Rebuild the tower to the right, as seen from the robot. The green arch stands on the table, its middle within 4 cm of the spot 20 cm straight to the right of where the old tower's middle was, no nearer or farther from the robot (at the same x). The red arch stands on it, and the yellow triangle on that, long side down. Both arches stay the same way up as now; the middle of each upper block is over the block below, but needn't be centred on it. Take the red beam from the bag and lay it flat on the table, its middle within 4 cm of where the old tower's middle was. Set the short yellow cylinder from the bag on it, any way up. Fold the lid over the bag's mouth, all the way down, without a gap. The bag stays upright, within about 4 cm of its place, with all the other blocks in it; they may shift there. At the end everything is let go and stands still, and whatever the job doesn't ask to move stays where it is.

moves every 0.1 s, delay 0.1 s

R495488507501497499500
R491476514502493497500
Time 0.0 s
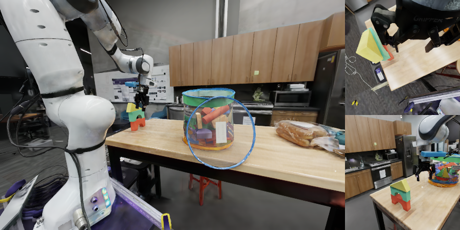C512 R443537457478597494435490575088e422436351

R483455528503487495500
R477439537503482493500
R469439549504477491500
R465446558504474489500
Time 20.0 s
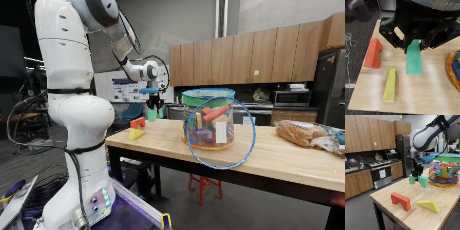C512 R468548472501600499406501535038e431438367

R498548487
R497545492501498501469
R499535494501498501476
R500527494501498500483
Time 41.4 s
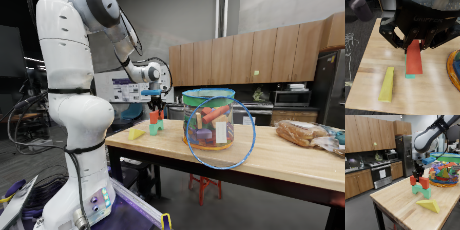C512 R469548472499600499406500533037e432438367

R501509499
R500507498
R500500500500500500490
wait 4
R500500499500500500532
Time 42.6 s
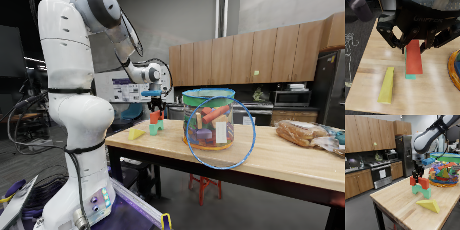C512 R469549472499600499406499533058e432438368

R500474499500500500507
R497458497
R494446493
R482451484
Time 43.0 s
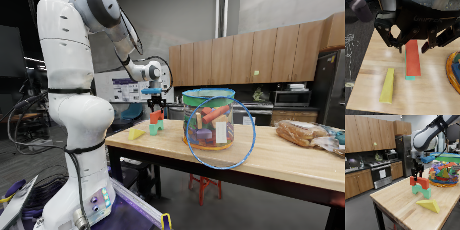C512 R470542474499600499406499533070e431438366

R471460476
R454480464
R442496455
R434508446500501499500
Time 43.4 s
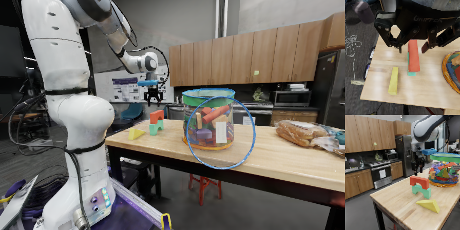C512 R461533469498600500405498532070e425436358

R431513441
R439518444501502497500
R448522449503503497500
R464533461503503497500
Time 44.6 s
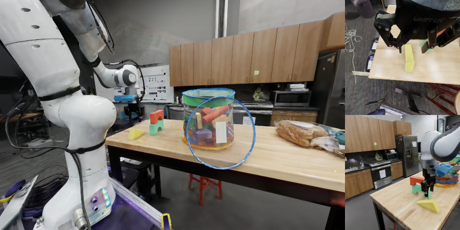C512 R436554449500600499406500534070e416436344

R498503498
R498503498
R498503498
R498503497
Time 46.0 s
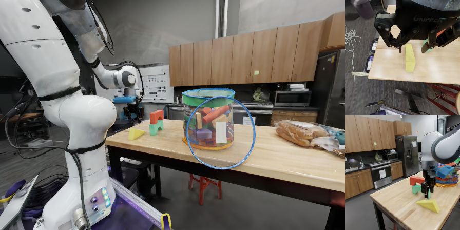C512 R435555449500600500406500535070e416436344

hold
hold
R500511500
R500522500
R500535501
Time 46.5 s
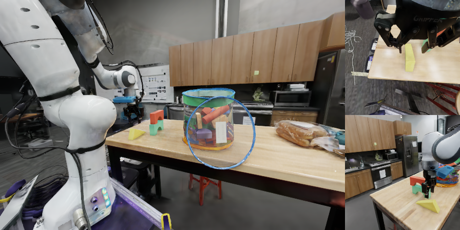C512 R435556448501600500406501535070e416436345

R500544502
R499545504
R499542505
R499533506
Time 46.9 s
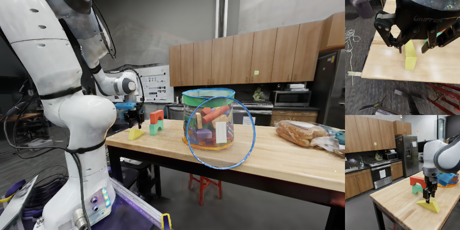C512 R435567447501600500406501535070e418436350

R500526506
R500517506
R501511505
R501507505
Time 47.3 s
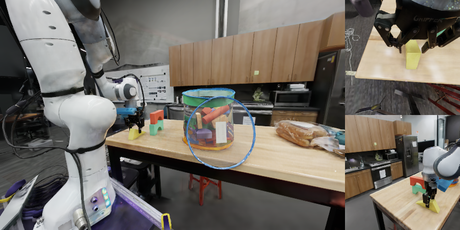C512 R435572448500600500406500535070e421436354

R501505505
R501505505
R501505505
R502504504
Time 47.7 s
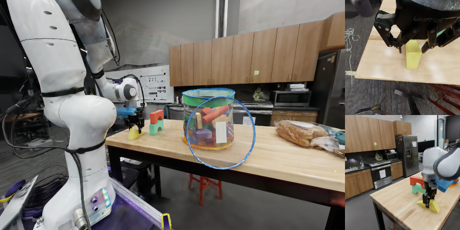C512 R435573448501600500406501534070e421436355

R502503504
R502502504
R501500504
R500499503
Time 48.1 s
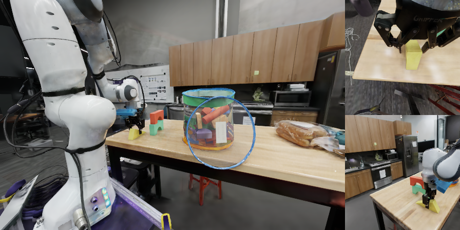C512 R435574448500600500406501535070e421436357

R499499502
hold
hold
R500499498
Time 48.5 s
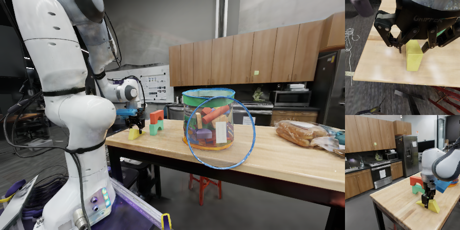C512 R435574449500600499406500535070e422436358

R500499498
R500499498
R500499498
R500499498
R500499498
R500499498
R500499498
R500499498
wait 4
R500499499501501500460
R500499499501501500460
R500499499501501500460
R500500499500500500460
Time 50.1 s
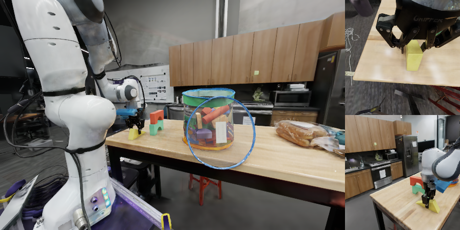C512 R435574449500600500406500535053e422436357

R500500499500500500460
R500501498500500501462
R500501498500500501464
R500501499500500501464
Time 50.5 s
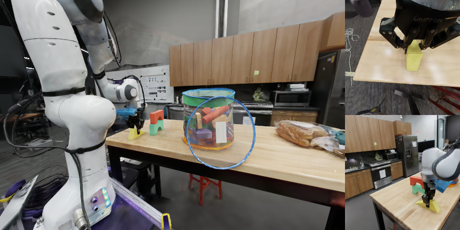C512 R435573449500600500406500535036e421436357

R500501499500500501464
hold
hold
hold
hold
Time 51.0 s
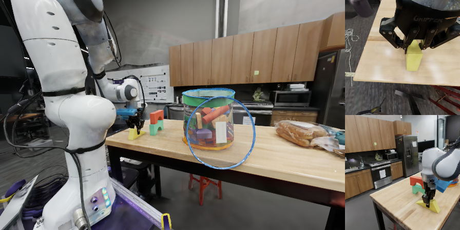C512 R435573449500600500407500536036e421436357

R499486499
R499472499
R499447500
R499425503
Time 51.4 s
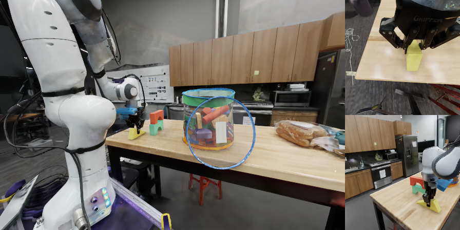C512 R436571448499600499407500536036e420436354

R498410505
R498404505
R504412508
R510421511
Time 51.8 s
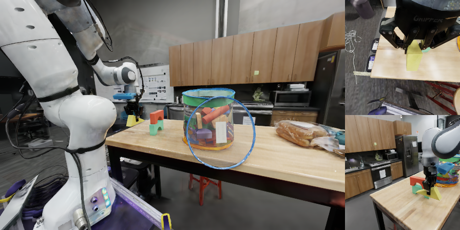C512 R436548448499600499406500535036e415437340

R527443523
R542461533
R559480544498499499490
R570493551497498499490
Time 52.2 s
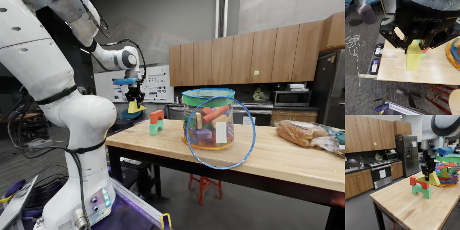C512 R443528453499600503406498535036e415437338

R570502554496498499490
R567506554496499499490
R557510549497499499490
R549511543497499499490
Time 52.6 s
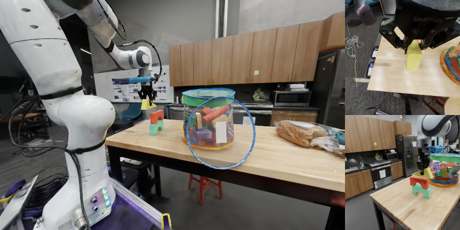C512 R460528464499600502406498534036e422436350

R534513533
R524514525
R516511518
R513506515
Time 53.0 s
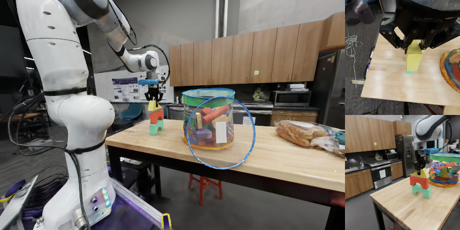C512 R466533469497600499406498534036e427436359

R512502513501499497490
R512500513501499497490
R512500513501500497490
R512501512501500497490
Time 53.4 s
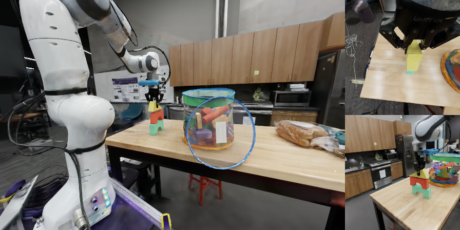C512 R467533469498600500406498533036e428437360

R510502511
R507503508
R503502505
R500501503
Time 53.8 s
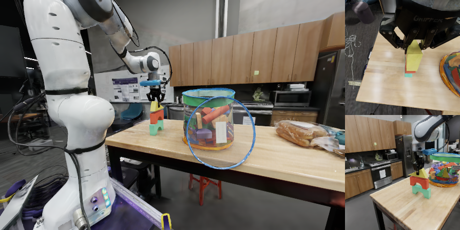C512 R470533472499600500405499532036e429437362

hold
R498499499
R498499498
R499499498
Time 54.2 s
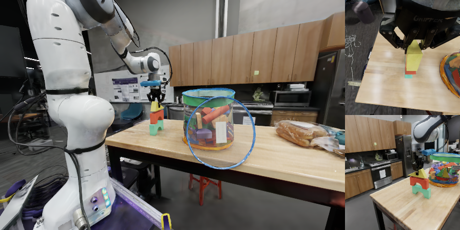C512 R469533473500600500405500532036e429437363

R499499498
R500499498
R500499498
R500499498
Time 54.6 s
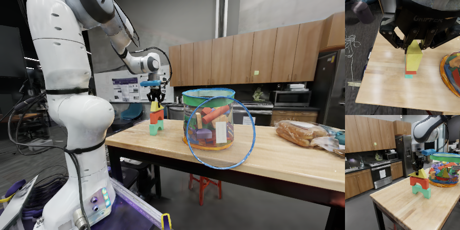C512 R469533473500600500406500533036e429437363

R499499498
R499499498
R499499498
R499499498
R499499498
R499500498
R499500498
R499501497
R499501497
R499504497
R499507497
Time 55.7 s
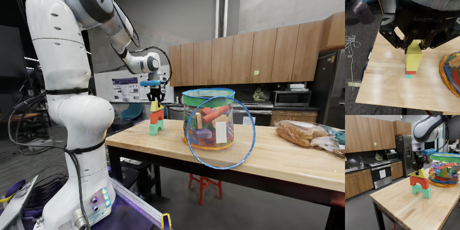C512 R469533472500600500406500533036e429437363

R499506498
R500507500
R500508502
R501508503
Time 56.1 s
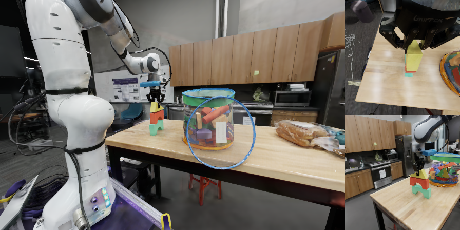C512 R469535471499600499406500533036e429437362

R501510503
R501511504
R501511504
R501509504
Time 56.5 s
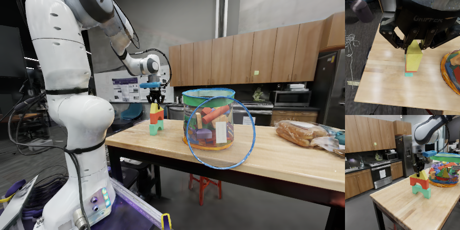C512 R469536471500600499406500533036e429437362

R501508504
R501508504
R501508504
R501508504
R500500500
hold
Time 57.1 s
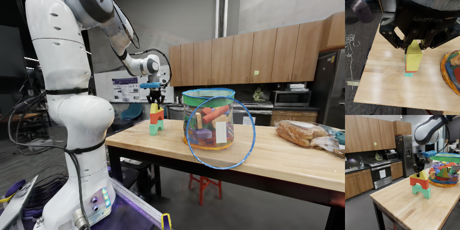C512 R469536471500600500406500533036e429437362

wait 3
R500501500500500500523
R500500500500500500523
R500500500500500500523
R500500501500500500516
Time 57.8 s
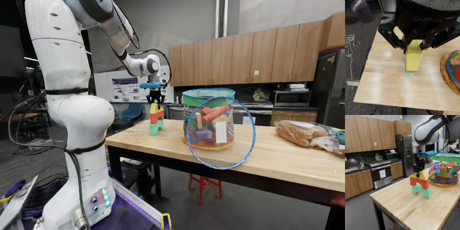C512 R469537470500600500406500533052e429437362

R500483501500500500507
R500468502
R500442501
R500421500
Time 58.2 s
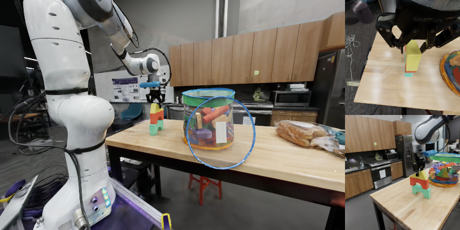C512 R469532471501600500406500533060e428437360

R503408498
R506404495
R520417485499498502500
R532431476498496502500
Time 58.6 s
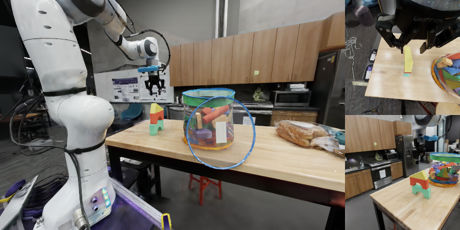C512 R470509470502600501406501534060e426436356

R550455463498493503500
R561472454498491503500
R567486447498490503500
R568493444498489502500
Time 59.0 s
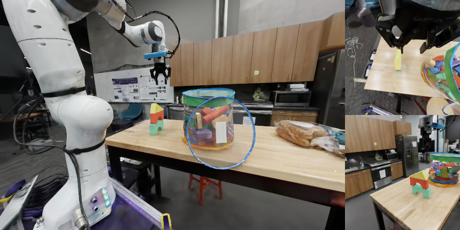C512 R487494457501600502404501529060e426436352

R567496443498489502500
R565498443498489501500
R564498442498489501500
R563498442498488501500
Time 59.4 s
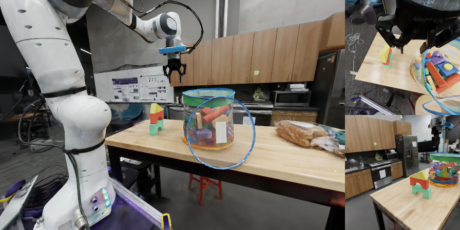C512 R508494440501600501402501521060e427436350

R564499443498488502500
R565499444499488502500
R564508450499489502500
R563518455498489501500
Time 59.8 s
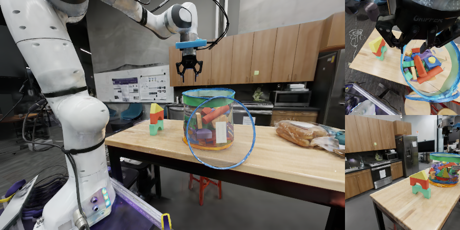C512 R526495421501600501401501512060e430436349

R552534470498491501500
R541546482498493501500
R526550494498495501500
R514549500499496501500
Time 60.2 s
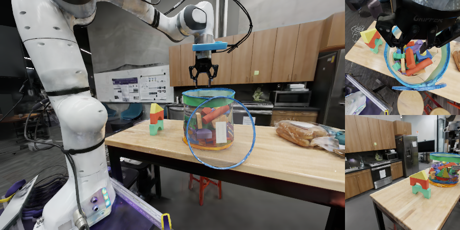C512 R538503412500600500400500507060e434436351

R507538502500497500500
R505527501
R504514500
R504506500
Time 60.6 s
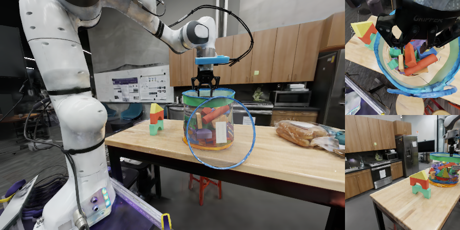C512 R540515412500600499400500506060e436437352

R504501500
R504500500
R503500500
R502500500
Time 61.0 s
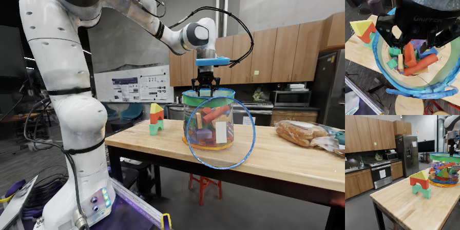C512 R540516412500600500400500505060e436437352

R502500501
R501500502
R501500503
R500500503
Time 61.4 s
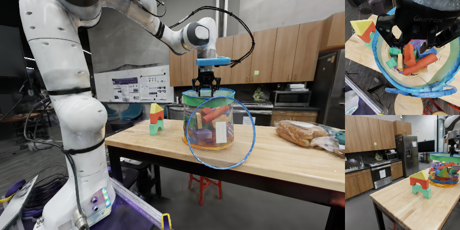C512 R541516411500600500400500504060e436437352

R500500503
R501500503
R501500503
R501500502
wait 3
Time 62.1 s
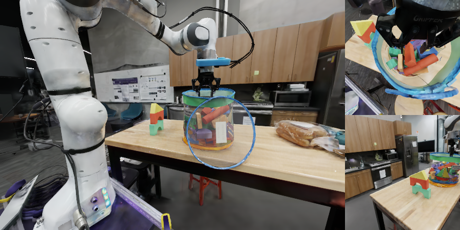C512 R541516412500600500400500504060e437437353

hold
hold
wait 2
R501513500499502501500
R503526500499504501500
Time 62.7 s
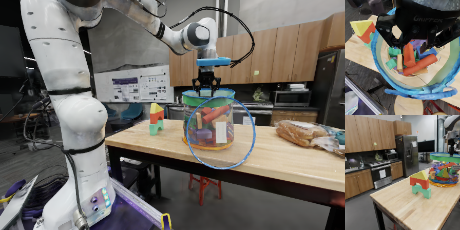C512 R541517412500600500400500504060e437437353

R503537500500504500500
R503544500500504500500
R499540499500503500500
R497533498
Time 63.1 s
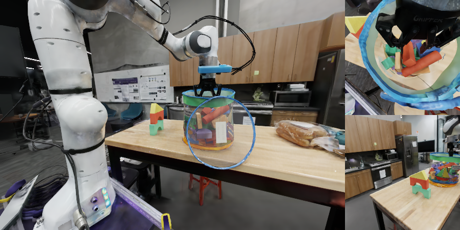C512 R543527412499600499400499506060e440437356

R496524498
R495518498
R495516498
R495516498
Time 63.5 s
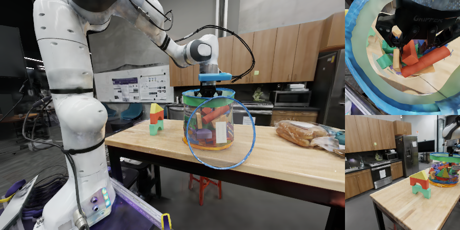C512 R543532413499600499400499506060e441438357

R494520498
R494523498
R494523497
R493522496
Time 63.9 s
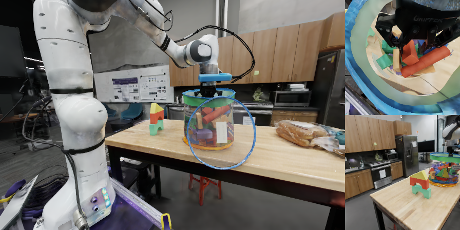C512 R544532413500600500400500507060e441438357

R492522496
R492522496
R492522496
R492522496
R492522496
R492522496
R492513497
R492505497
R492502497
R492500497
R492500497
R492500497
R492500497
R492500497
R492500497
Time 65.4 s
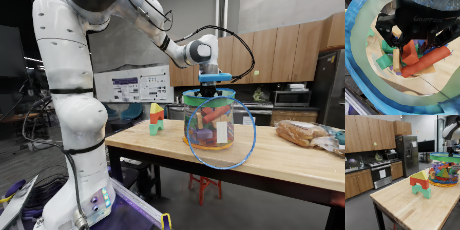C512 R544532413500600500400500507060e441438357

R493500497
R494500498
R495498498
R497498499
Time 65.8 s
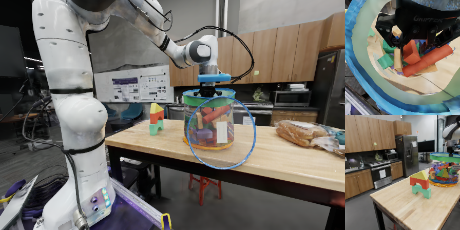C512 R542533412499600500400499508060e441438356

R498498499
hold
hold
R502501499
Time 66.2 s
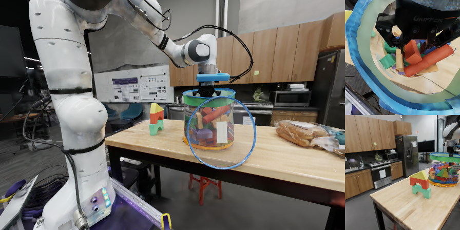C512 R541532413499600500400499508060e440437356

R502501499
R503501499
R503501499
R502501499
R502501500
R502501500
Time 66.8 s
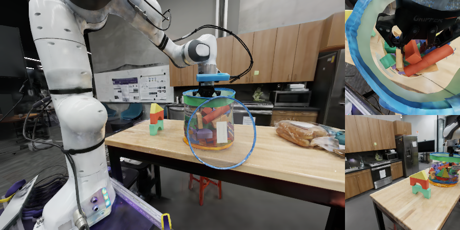C512 R542532412500600500400500508060e440437356

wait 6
R502505501
R502508501
R502511501
R503513502
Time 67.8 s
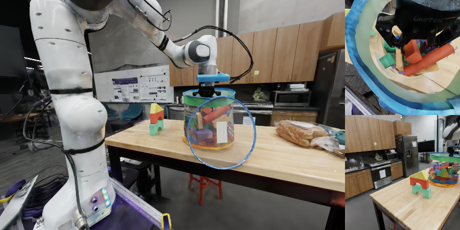C512 R542533412499600499400499508060e440438356

R502514502
R502514501
R501515500
R501514500
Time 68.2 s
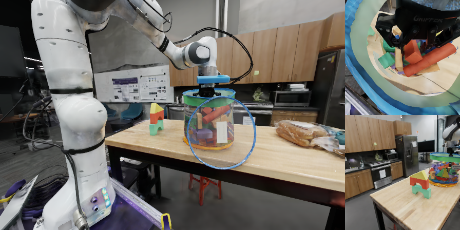C512 R542535412499600499400500508060e441438356

R501509501
R501507501
R500507501
R500507501
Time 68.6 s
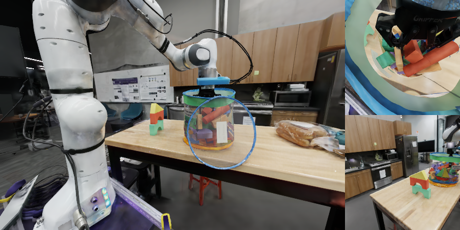C512 R542536412500600499400500508060e441438357

R500507500
R500506500
R500506500
R499506500500499500460
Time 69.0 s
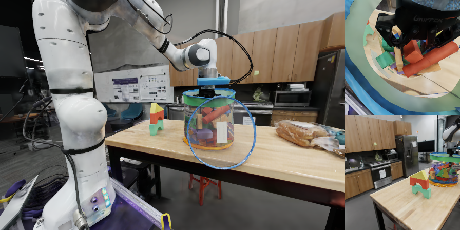C512 R542536412500600499400500508060e441438357

R499506500500499500460
R499506500500499500460
R500506499500500500460
R499506499500500500460
